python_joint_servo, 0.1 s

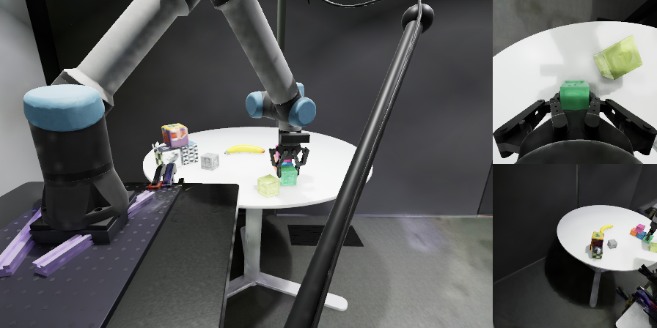R joints -238 -45 101 -146 -90 116, 444 -451 40, 0 0 -100, -10 99 0, 50. Camera -507 -319 436, 93 1 -36, 1 -100 0
arm.servo_j([-4.148, -0.793, 1.766, -2.541, -1.571, 2.032])
arm.gripper.move(0.050)

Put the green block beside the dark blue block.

arm.servo_j([-4.149, -0.791, 1.762, -2.543, -1.571, 2.035])
arm.gripper.move(0.011)
